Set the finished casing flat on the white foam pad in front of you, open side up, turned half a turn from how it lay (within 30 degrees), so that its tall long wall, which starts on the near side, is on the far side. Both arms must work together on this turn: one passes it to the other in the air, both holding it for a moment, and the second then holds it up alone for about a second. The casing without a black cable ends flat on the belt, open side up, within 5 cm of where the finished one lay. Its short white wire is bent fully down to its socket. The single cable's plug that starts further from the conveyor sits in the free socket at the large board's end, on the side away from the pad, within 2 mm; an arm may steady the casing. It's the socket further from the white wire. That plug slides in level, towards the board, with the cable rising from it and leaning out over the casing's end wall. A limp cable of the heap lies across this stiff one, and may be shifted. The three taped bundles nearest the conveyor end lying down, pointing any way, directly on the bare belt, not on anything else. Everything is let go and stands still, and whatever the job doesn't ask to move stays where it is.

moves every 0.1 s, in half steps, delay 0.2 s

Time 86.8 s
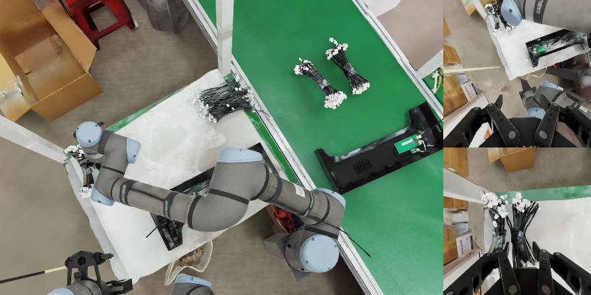C578 R384842308482598489584521550057 L427753210500600501598500518087

R498516498
R498516496
R498516496
R498514498
R498514498
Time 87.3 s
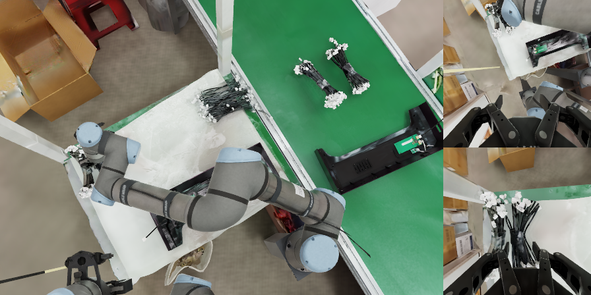C578 R384843308482598489584521550057 L427753210500600501598500518087

R500514498
R500514498
R500514498
R500516496
R500516496
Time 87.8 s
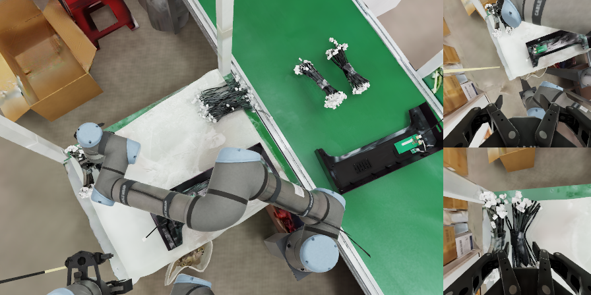C578 R384844308482598489584521550057 L427753210500600501598500518087

R498516496
R498516496
R498516498
R498516498
R498514498
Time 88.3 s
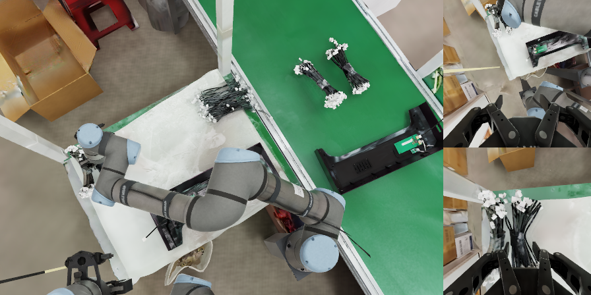C578 R383845308482598489584521550057 L427753210500600501598500518087

R498514498
R498514498
R498514498
R498512498
R498514496
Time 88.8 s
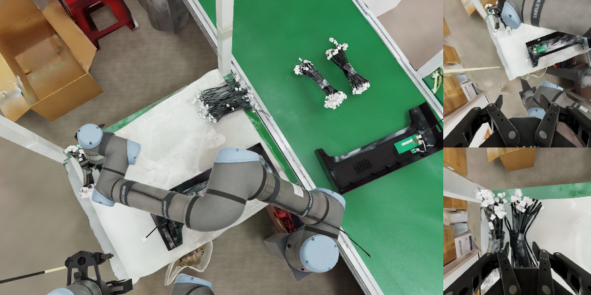C578 R383847308482598489584521550057 L427753210500600501598500518087

R498514496
R498514496
R500514498
R500514498
R500514498
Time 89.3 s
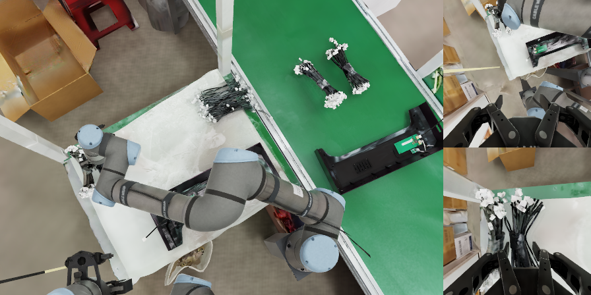C578 R383848308482598489584521550057 L427753210500600501598500518087

R500514498
R500512498
R500512498
R500510498
R500508498
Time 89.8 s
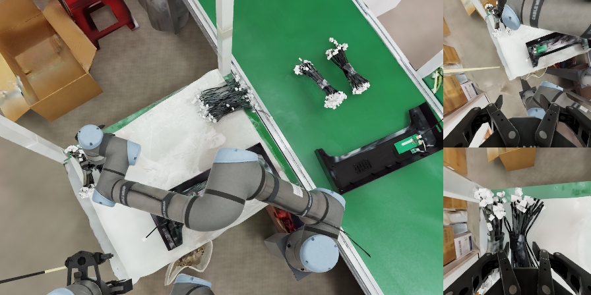C578 R383849308482598489584521550057 L427753210500600501598500518087

R500506498
hold
hold
hold
hold
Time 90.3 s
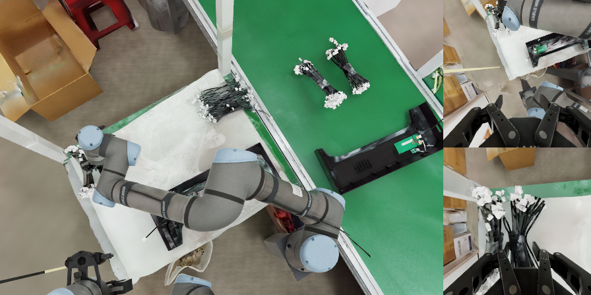C578 R383850307483598489584521550057 L427753210500600501598500518087

R500496500502500500460
R500494500502500500460
R500494500500500500460
R500494500
R500492500500500502460
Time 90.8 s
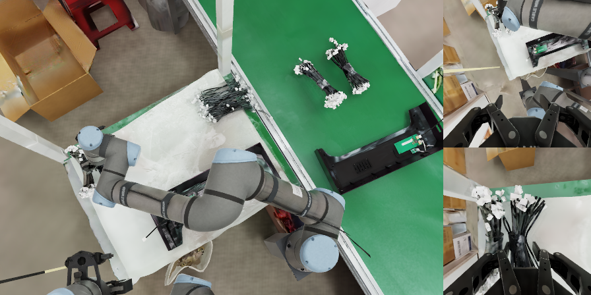C578 R383850307483598489584520550050 L427753210500600501598500518087

R500494500500500502460
R500494502500500502460
R500494502500500500460
R500496502
hold
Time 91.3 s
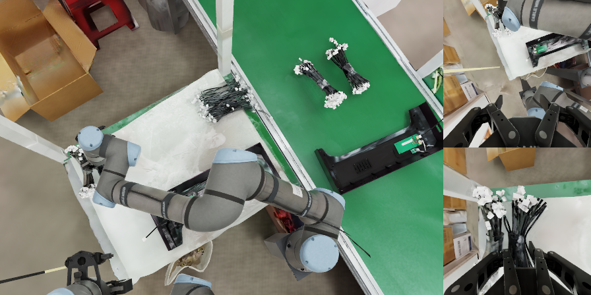C578 R383849307482598489584521550040 L427753210500600501598500518087

hold
hold
hold
hold
hold
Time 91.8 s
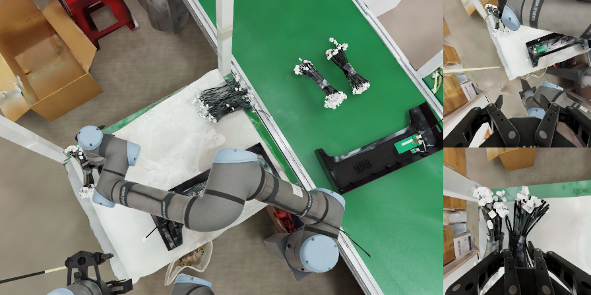C578 R383849307483598489584520550038 L427753210500600501598500518087

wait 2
R508492501
R514482503
R525450506
R535420509
R539386511500502500464
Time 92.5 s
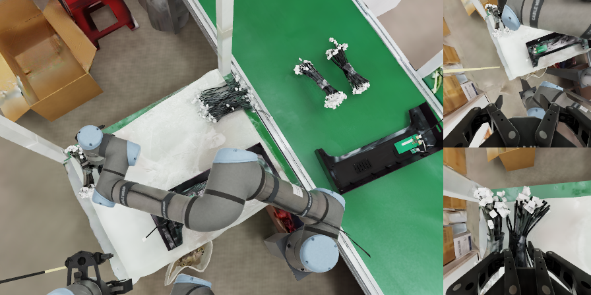C578 R384848308483598489584520550036 L427753210500600501598500518087

R541364511500500502468
R572372521500500502469
R605388530500500502469
R650418545
R685446557
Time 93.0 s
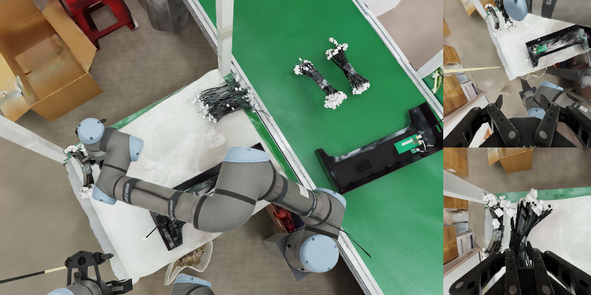C578 R391831310482598490584520550031 L427753210500600501598500518087

R709466565
R726478570
R734484571
R738486573
R738488573
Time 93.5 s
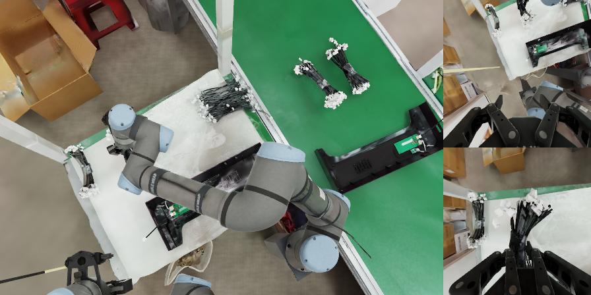C578 R420825319482598489584521550031 L427753210500600501598500518087

R738488573
R738490571
R738490571
R738490571
R738490573
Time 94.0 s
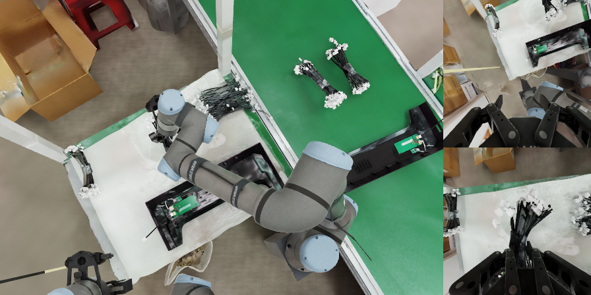C578 R456823331482598489584521550031 L427753210500600501598500518087

R738492575
R736496577
R737500581
R733504583
R731508589
